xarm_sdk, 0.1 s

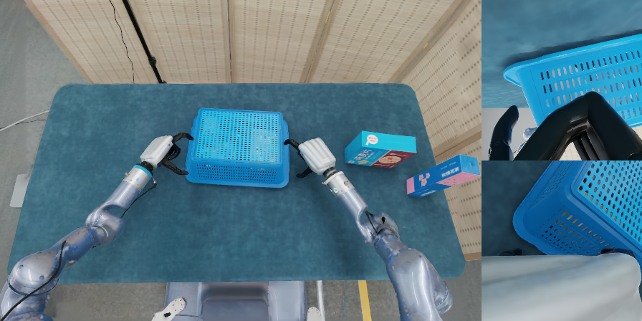R 543 -181 63, 10 60 -79, 83 39 39, 100, tips -12 71 137, -19 158 139, -24 80 87, -36 83 68, -53 81 63. L 544 157 73, 2 -85 -53, 98 -9 19, 101, tips 5 65 139, 17 156 141, 23 76 89, 35 81 71, 51 82 61. Camera 220 -12 840, 38 0 -93, 2 -100 1
right.set_servo_cartesian([542.8, -180.9, 63.1, 153.6, -27.5, 128.0])
right.set_gripper_position(801)
right.move_thumb(-12.0, 71.2, 136.8)
right.move_index(-18.8, 157.6, 138.7)
right.move_middle(-23.9, 79.9, 86.6)
right.move_ring(-35.5, 82.6, 68.0)
right.move_little(-52.9, 81.3, 63.2)
left.set_servo_cartesian([544.4, 156.5, 73.0, 160.3, 55.8, 68.0])
left.set_gripper_position(816)
left.move_thumb(5.5, 65.3, 138.7)
left.move_index(16.8, 156.3, 140.5)
left.move_middle(23.0, 75.5, 88.7)
left.move_ring(34.8, 81.3, 71.1)
left.move_little(50.7, 81.7, 61.0)

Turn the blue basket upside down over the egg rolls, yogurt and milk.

right.set_servo_cartesian([539.4, -181.3, 61.9, 153.4, -27.8, 128.7])
right.set_gripper_position(842)
right.move_thumb(-12.0, 71.7, 136.6)
right.move_index(-18.8, 157.4, 138.7)
left.set_servo_cartesian([540.0, 156.5, 70.2, 160.1, 55.8, 67.0])
left.set_gripper_position(850)
left.move_thumb(5.5, 65.4, 138.7)
